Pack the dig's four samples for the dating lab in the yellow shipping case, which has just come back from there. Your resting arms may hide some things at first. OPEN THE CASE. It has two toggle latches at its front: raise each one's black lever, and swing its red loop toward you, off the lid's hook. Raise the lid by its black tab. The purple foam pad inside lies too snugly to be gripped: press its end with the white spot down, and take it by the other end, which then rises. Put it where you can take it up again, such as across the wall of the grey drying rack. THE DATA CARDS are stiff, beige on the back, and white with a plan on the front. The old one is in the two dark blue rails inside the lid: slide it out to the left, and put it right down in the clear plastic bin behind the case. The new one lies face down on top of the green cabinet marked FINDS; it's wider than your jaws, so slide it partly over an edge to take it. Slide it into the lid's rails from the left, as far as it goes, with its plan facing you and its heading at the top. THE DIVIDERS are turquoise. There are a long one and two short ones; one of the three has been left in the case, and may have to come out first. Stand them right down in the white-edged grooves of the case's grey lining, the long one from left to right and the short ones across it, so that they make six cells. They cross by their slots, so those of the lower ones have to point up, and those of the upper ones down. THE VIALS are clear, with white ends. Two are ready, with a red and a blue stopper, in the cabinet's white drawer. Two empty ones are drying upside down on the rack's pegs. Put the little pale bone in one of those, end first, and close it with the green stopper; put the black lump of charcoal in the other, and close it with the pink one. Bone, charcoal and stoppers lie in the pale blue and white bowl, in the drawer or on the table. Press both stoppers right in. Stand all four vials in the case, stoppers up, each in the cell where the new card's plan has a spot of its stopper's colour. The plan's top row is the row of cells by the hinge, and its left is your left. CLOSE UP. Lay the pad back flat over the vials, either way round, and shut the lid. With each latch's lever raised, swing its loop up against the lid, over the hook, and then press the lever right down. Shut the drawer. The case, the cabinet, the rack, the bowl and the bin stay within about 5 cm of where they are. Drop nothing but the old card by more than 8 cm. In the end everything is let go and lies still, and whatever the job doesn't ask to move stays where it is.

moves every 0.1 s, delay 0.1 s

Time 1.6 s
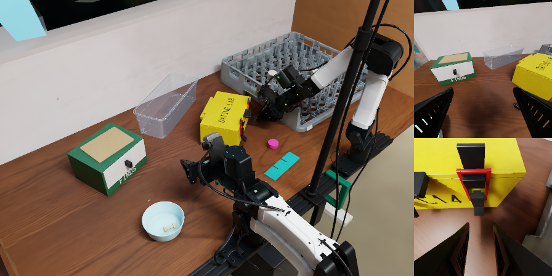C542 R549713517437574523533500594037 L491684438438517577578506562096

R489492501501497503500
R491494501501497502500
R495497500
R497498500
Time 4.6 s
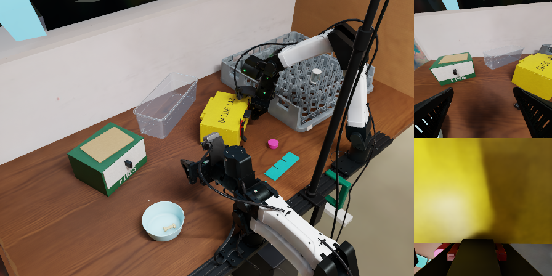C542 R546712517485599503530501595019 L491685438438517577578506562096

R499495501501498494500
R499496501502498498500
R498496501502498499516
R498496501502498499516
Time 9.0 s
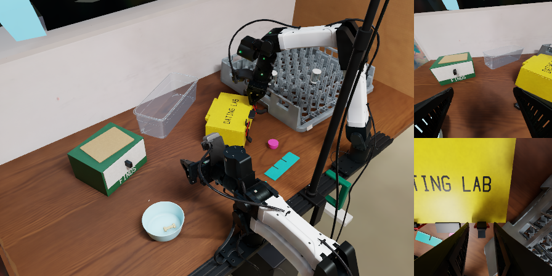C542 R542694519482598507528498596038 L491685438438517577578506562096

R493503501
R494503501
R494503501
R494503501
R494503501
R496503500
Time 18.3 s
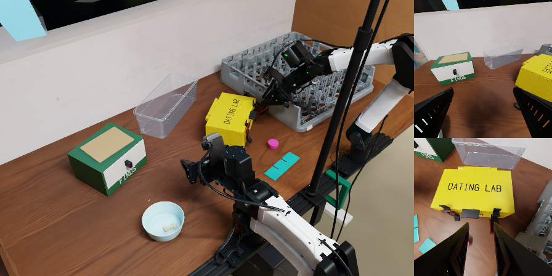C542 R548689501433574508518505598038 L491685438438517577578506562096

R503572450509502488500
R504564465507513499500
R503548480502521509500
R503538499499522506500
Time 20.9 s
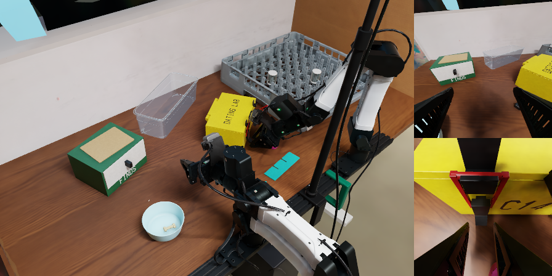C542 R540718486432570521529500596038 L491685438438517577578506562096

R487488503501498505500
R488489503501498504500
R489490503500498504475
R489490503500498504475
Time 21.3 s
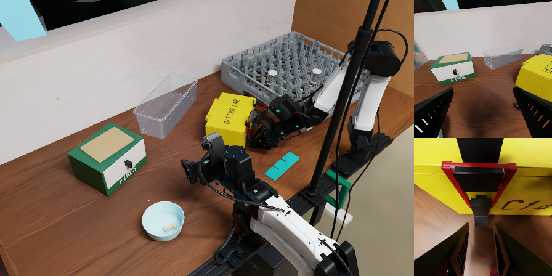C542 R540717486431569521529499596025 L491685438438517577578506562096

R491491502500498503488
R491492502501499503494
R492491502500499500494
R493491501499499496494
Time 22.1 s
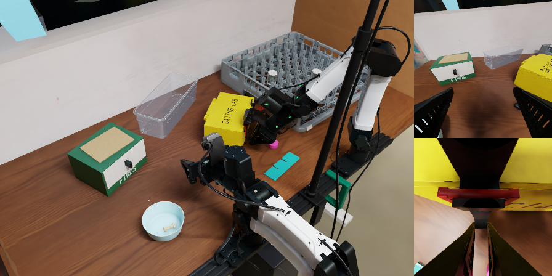C542 R541716486453587514528500596019 L491685438438517577578506562096

R496487499492499472500
R494488500493499475500
R492490501495499483500
R491493501497499490500
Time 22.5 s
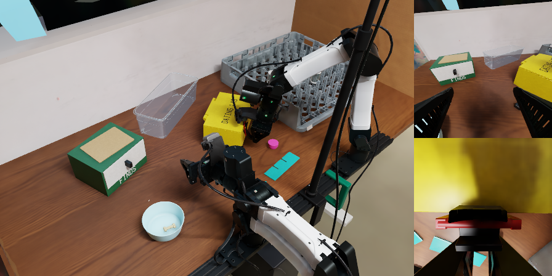C542 R543712485488599504528500596019 L491685438438517577578506562096

R491495501499499497500
R492497501
R493497501501499502516
R494497501501499502516
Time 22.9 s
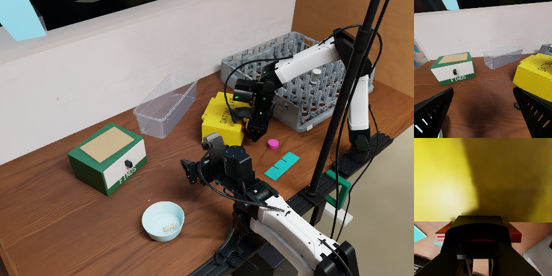C542 R542712486491600503528500596024 L491685438438517577578506562096

R496498500501499505510
R502501499502499506500
R507502498504500514500
R514501496506500521500
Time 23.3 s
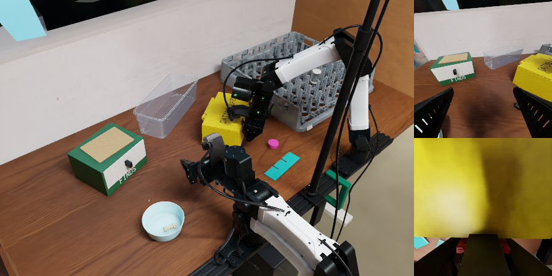C542 R538712487479598506527500596033 L491685438438517577578506562096

R516498496509500528500
R518499495510500530500
R522504495509501527500
R523508495509501524500
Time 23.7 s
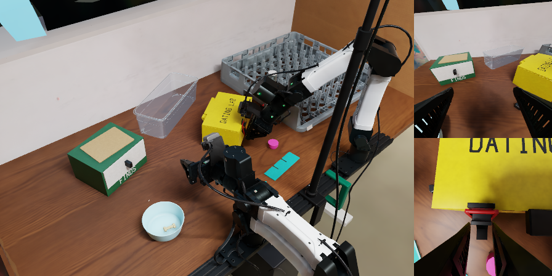C542 R537709487440579514527503596033 L491685438438517577578506562096

R521510496507502516500
R520511497505502508500
R516509498503502502500
R513506499
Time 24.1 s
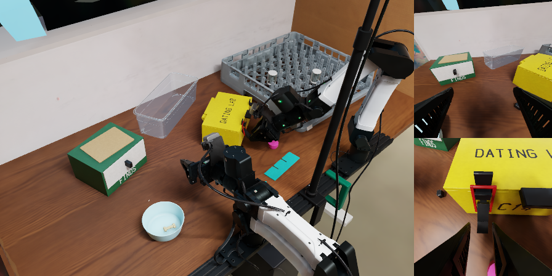C542 R540710486428567518527502596033 L491685438438517577578506562096

R510504499
R510504499
R510504499502501499479
R510504499502501499479
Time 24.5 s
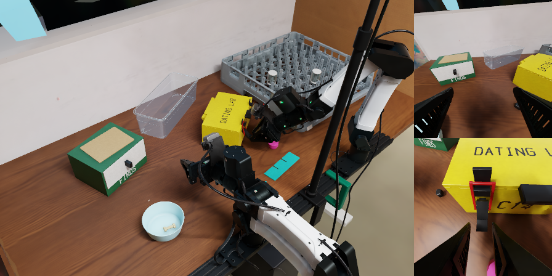C542 R541710486428567519527502596023 L491685438438517577578506562096

R507503499501501499489
R505503499501501499494
R504502499500501496494
R504501500498501492494
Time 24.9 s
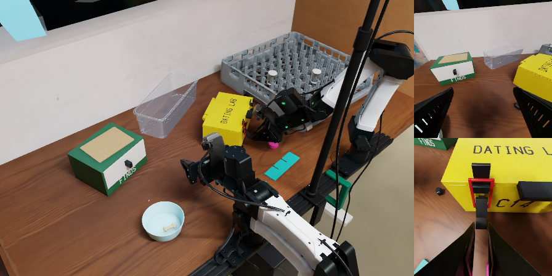C542 R542710486428566520528501596019 L491685438438517577578506562096

R502497500495500483504
R499494501493500476500
R498492501491500470500
R494492500490500468500
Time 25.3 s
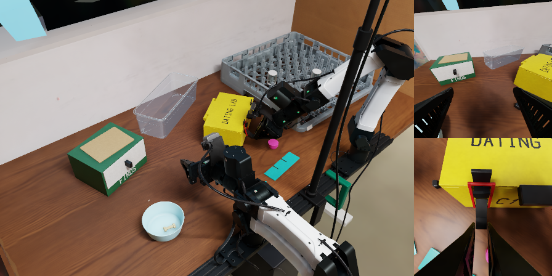C542 R543708485444581517528499596019 L491685438438517577578506562096

R493493501489500469500
R492494501489500471500
R491497501491500479500
R491500501493500486500
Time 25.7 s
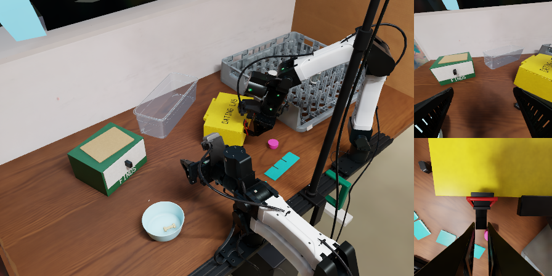C542 R544704485482598508528497596019 L491685438438517577578506562096

R493503501495500493500
R493504501496500497500
R493505501496500499516
R493505501496500499516
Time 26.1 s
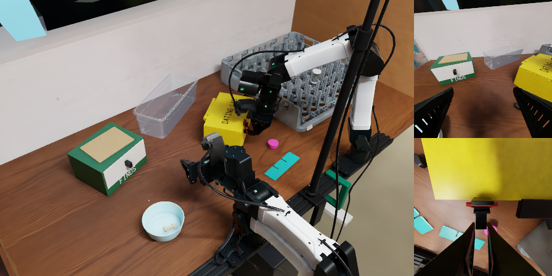C542 R544704485488599507527497596023 L491685438438517577578506562096

R493496501497500501515
R494484500498500503505
R490473501499500506500
R486467502500500508500
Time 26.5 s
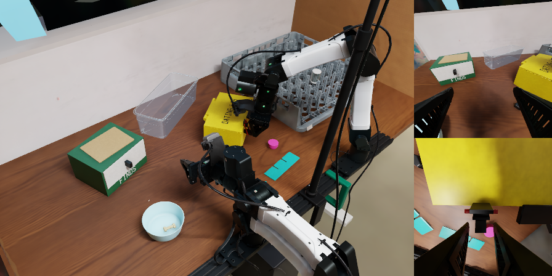C542 R543703486489599505527498596038 L491685438438517577578506562096

R480469504500501509500
R477475506500501508500
R484483504500501506500
R492492502499501503500
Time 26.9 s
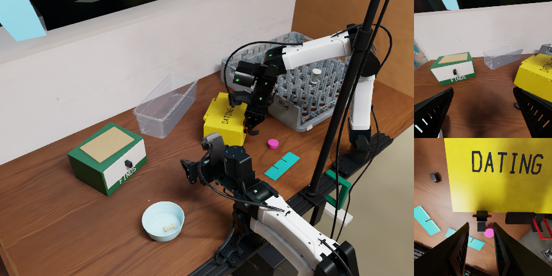C542 R536695487481598507527498596038 L491685438438517577578506562096

R498498500
R498498500
R498499500
R498498500
R498499500
hold
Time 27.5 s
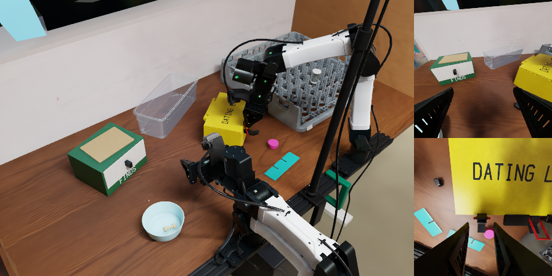C542 R536695487480598506527499596038 L491685438438517577578506562096

hold
hold
hold
hold
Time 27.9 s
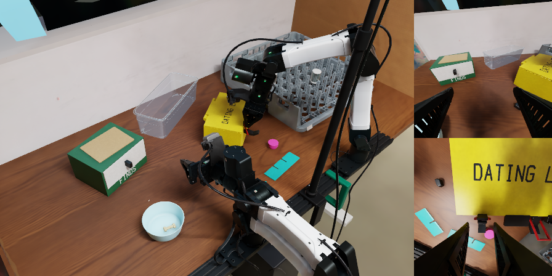C542 R536695487480598506527500596038 L491685438438517577578506562096

R497503502
R494506503
R492509504
R491510504500501500500
R492506503
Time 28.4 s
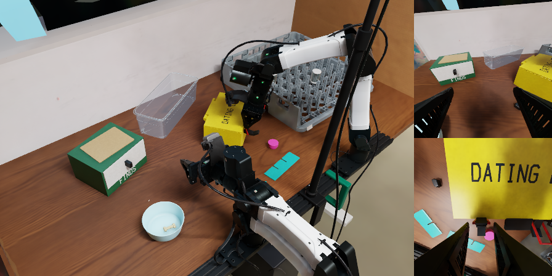C542 R535698488483598505528500596038 L491685438438517577578506562096

R494502502
R494499501
R494499501501501503500
R494499501501501503495
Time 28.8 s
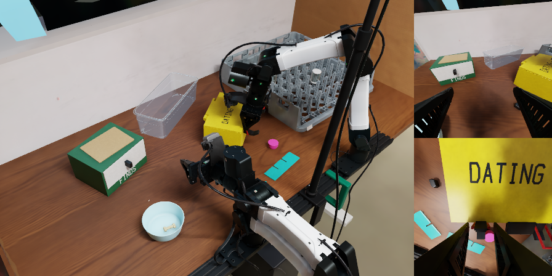C542 R535699488483598505528500596038 L491685438438517577578506562096

R495499501501501502495
R497499501501501501495
R499499502501501501495
R499499502502501501495
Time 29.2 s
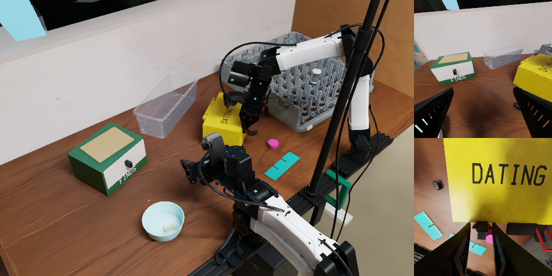C542 R533698487481598504528502596031 L491685438438517577578506562096

R499500502502501500495
R504496501505500510495
R508491499507500520495
R518491497510500528495
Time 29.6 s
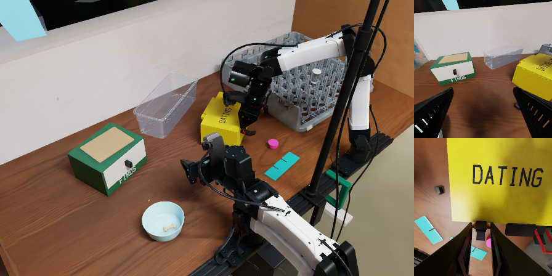C542 R531698488469595508529502596027 L491685438438517577578506562096

R526490495511500531495
R525491495509500525509
R523492496507500517500
R515492498504501509500
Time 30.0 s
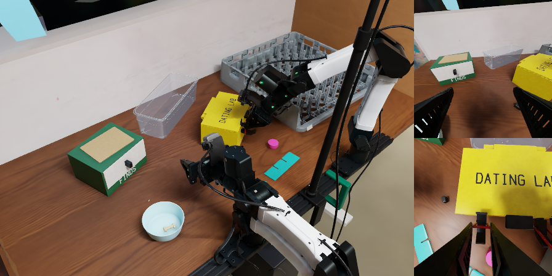C542 R536698488441579517529501596027 L491685438438517577578506562096

R510493498502500505500
R507492498501500503500
R506492498
R506492498
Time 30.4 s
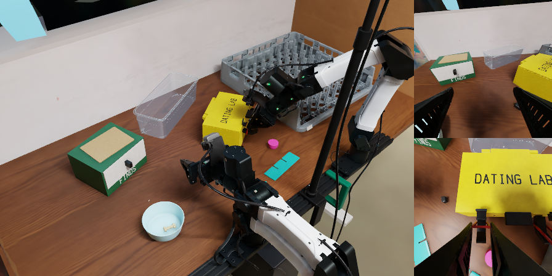C542 R537698488440578518529501596027 L491685438438517577578506562096

R506492498
R504493498
R501493498
R499493498
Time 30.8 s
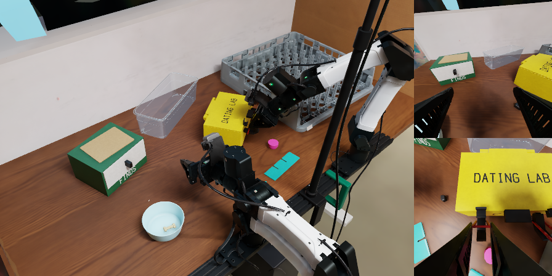C542 R539698488439577519530500595027 L491685438438517577578506562096

R498494498
R498494498
R498495498
R498496498
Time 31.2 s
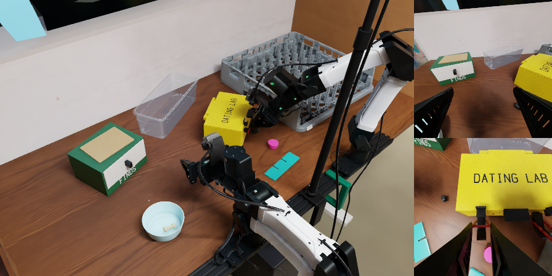C542 R539697488439577519530500595027 L491685438438517577578506562096

R498498498
R498498498
R498499499
R498499499
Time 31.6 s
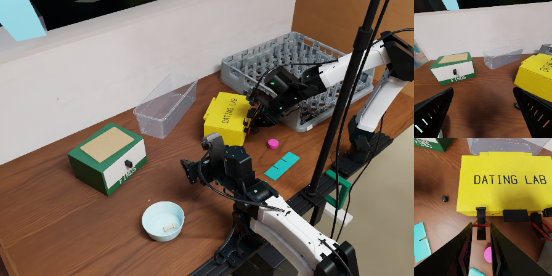C542 R539696488438576519530500595027 L491685438438517577578506562096

hold
hold
R499502499
R499502499
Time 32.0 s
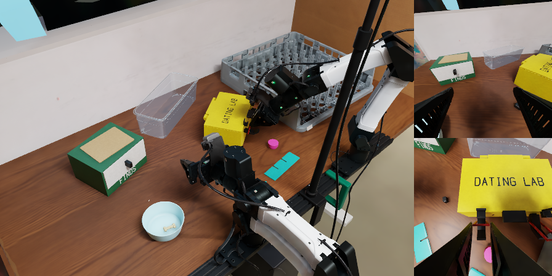C542 R539695488438576519530500595027 L491685438438517577578506562096

R499503499
R499502499
R502504499501500503500
R504505498502500507500
R506506498502500505516
R509506499501500501516
R514508500500501497508
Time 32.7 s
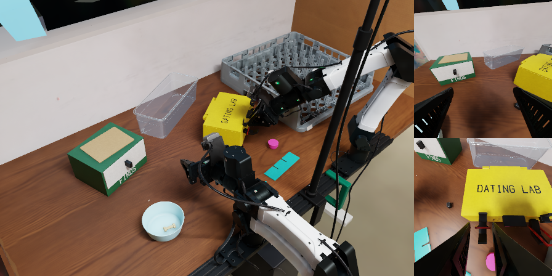C542 R536692487430568520528501596038 L491685438438517577578506562096

R519513501499501493500
R525507506500502495524
R528501511500503498524
R531509533503502504512
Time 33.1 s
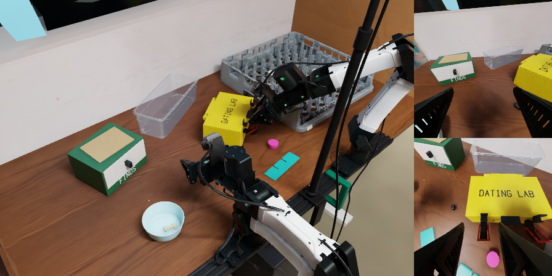C542 R538685486425563520528502596065 L491685438438517577578506562096

R536526554505501508500
R529541542504499501500
R518547515501495492500
R509539497498494491500
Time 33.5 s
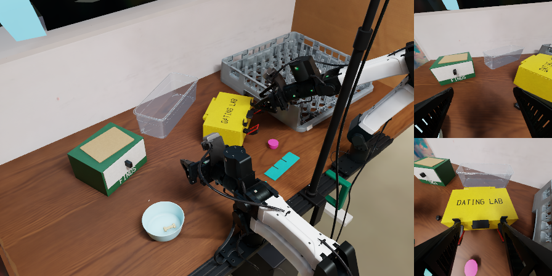C542 R544684501418550527532500595065 L491685438438517577578506562096

R510536498498497490500
R513534500497499491500
R514533501497500491500
R514533502497501490500
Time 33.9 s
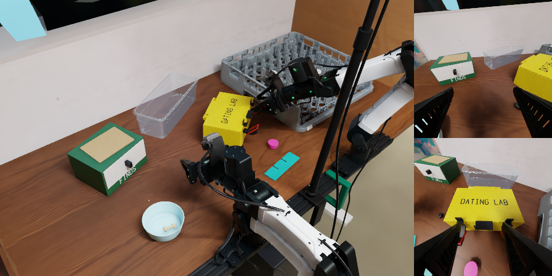C542 R542685500417550524528500596065 L491685438438517577578506562096

R515533501497502490500
R512527501498501492500
R508517501499501495500
R504508501500501497500
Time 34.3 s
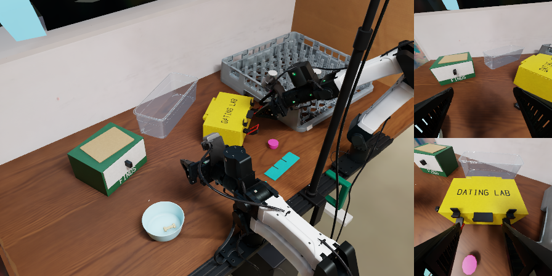C542 R545692501420556523528500596065 L491685438438517577578506562096

R502503501
R501502501
hold
hold
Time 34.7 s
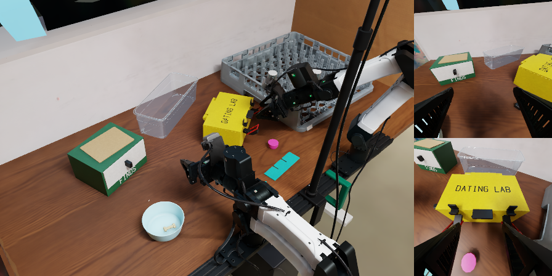C542 R546693500421557523528500596065 L491685438438517577578506562096

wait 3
R496503502500501500495
R492506503500501500495
R486510505
R483510506
R483509505500502501500
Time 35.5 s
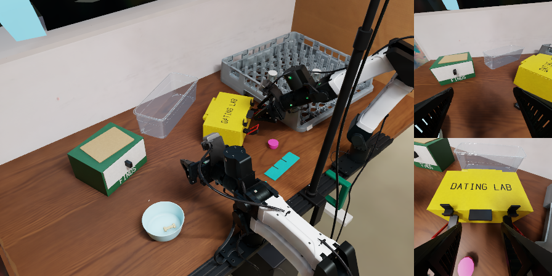C542 R543698502423559524529500596061 L491685438438517577578506562096

R482505505
R485497503500501503500
R489492503500501503500
R489486502500501505500
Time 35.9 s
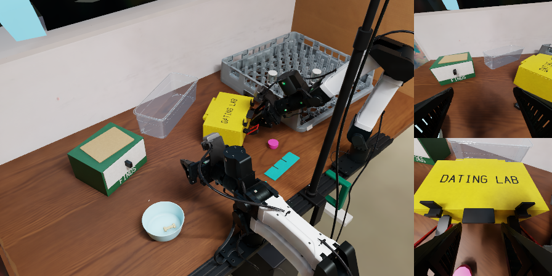C542 R542703503424561524530499595061 L491685438438517577578506562096

R489485502500501505500
R489485502500500505495
R489486502501500504495
R490488501501500504495
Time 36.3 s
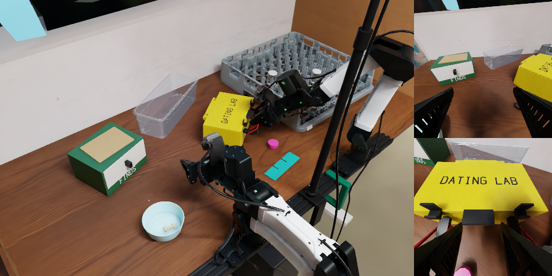C542 R541701503423559525530500595057 L491685438438517577578506562096

R494492500500500503495
R498497501500500501495
R499498501500500500495
R499499501500500500495
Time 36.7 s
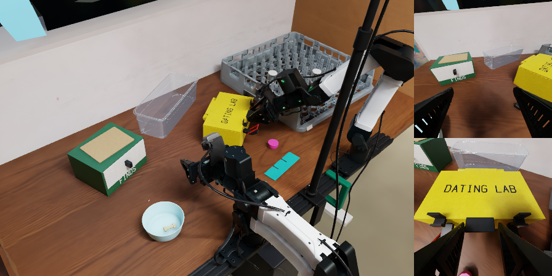C542 R539699504422557525530500595050 L491685438438517577578506562096

R500500500500500500495
R501493500500500499495
R501485501500500500495
R498468502500500501495
